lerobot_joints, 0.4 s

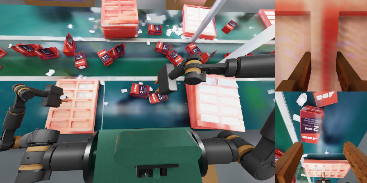R joints 40 80 148 105 125 -46 -16, 323 -102 278, 0 26 -96, -100 0 -1, 42. L joints -86 -38 78 -129 -74 104 61, 301 553 60, 1 -26 -97, -100 0 -1, 22. Camera 108 45 857, 30 -5 -95, -2 -100 5
{"right_j1.pos": 39.9, "right_j2.pos": 79.9, "right_j3.pos": 148.1, "right_j4.pos": 104.6, "right_j5.pos": 125.2, "right_j6.pos": -46.4, "right_j7.pos": -16.1, "right_grip.pos": 58, "left_j1.pos": -85.8, "left_j2.pos": -37.5, "left_j3.pos": 77.8, "left_j4.pos": -129.1, "left_j5.pos": -73.5, "left_j6.pos": 104.4, "left_j7.pos": 60.5, "left_grip.pos": 31}

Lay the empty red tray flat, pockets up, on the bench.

{"right_j1.pos": 39.9, "right_j2.pos": 79.9, "right_j3.pos": 148.1, "right_j4.pos": 104.6, "right_j5.pos": 125.2, "right_j6.pos": -46.4, "right_j7.pos": -16.1, "right_grip.pos": 57, "left_j1.pos": -84.8, "left_j2.pos": -38.5, "left_j3.pos": 79.2, "left_j4.pos": -127.7, "left_j5.pos": -71.6, "left_j6.pos": 103.1, "left_j7.pos": 61.8, "left_grip.pos": 0}
